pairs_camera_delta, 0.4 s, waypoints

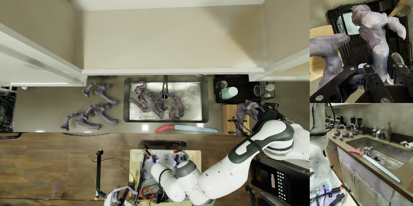R 605 21 785, 4 -49 87, 19 -85 -48, 26. Camera 1150, -6 -10 -99

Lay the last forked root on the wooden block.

position x=+24 y=-7 z=-7 rotation rx=-0.5 ry=+2.8 rz=+1.7 grip=-26
